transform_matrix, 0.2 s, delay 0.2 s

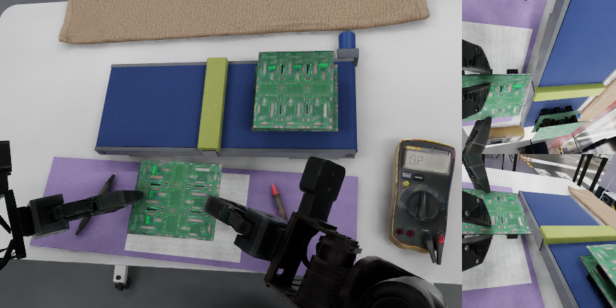R 320 -49 83, 47 69 -56, -3 -62 -78, 13. L 325 92 81, 38 -74 -56, -4 -62 79, 14. Camera 156 -200 752, 34 18 -92, 7 -98 -17
right matrix: 0.884 -0.027 0.467 0.320 -0.381 -0.620 0.686 -0.049 0.271 -0.784 -0.559 0.083; gripper: 0.013
left matrix: 0.922 -0.042 0.384 0.325 0.279 -0.616 -0.737 0.092 0.268 0.786 -0.557 0.081; gripper: 0.014

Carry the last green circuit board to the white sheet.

right matrix: 0.885 -0.035 0.464 0.314 -0.384 -0.617 0.687 -0.049 0.262 -0.786 -0.560 0.054; gripper: 0.000
left matrix: 0.924 -0.032 0.382 0.321 0.284 -0.612 -0.738 0.090 0.258 0.790 -0.556 0.053; gripper: 0.000
